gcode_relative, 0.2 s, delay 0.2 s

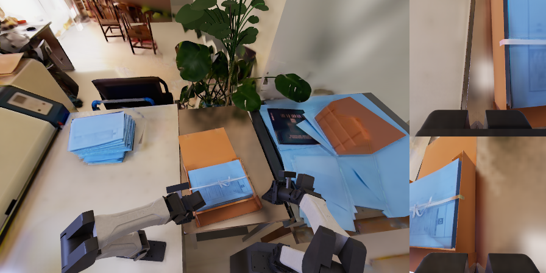R 248 -250 46, 46 57 -69, 27 -82 -50, 1. L 122 102 50, 31 1 -95, 29 -95 9, 1. Camera -52 23 865, 62 4 -79, 8 -100 2

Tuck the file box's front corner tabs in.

T1 G91 G1 X-11.4 Y9.1 Z0.1 A0.0 B0.0 C0.0 S1.3
T2 G91 G1 X-1.4 Y-14.6 Z-0.5 A0.2 B-0.2 C0.0 S2.0
